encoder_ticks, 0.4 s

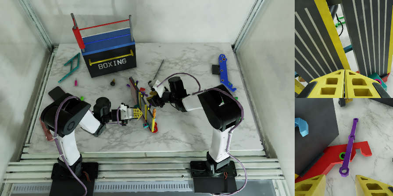R joints 27 110 46 26 -34 -18, 359 -30 45, 36 78 -51, 89 -45 -7, 33. L joints -28 107 21 71 52 29, 238 18 91, 13 -98 -15, -96 -9 -28, 0. Camera -170 -5 946, 50 -1 -87, -1 -100 1
2354,3300,2575,2349,1664,1845,33,1728,3264,2291,2856,2641,2374,0

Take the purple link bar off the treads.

2370,3357,2617,2368,1677,1876,32,1728,3264,2291,2856,2641,2374,0
